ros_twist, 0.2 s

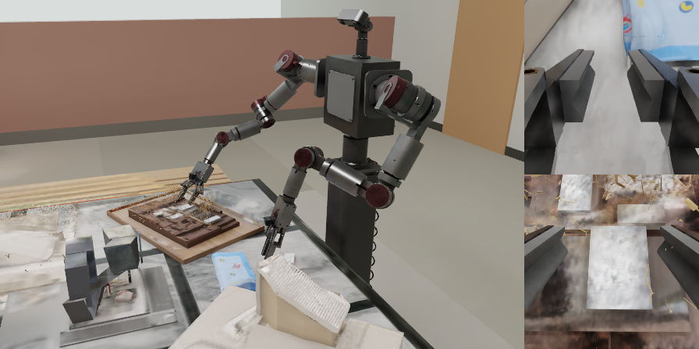R 589 -380 84, 62 31 -72, 45 -89 0, 65. L 448 318 155, 34 -4 -94, -11 -99 0, 24. Camera 934 1616 943, -32 -88 -34, -94 34 0

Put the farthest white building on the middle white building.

right_twist: {linear: {x: 0.000, y: -0.004, z: -0.004}, angular: {x: -0.02, y: 0.04, z: -0.01}}
right_gripper: {position: 0.066}
left_twist: {linear: {x: 0.000, y: 0.000, z: 0.000}, angular: {x: 0.00, y: 0.00, z: 0.00}}
left_gripper: {position: 0.026}
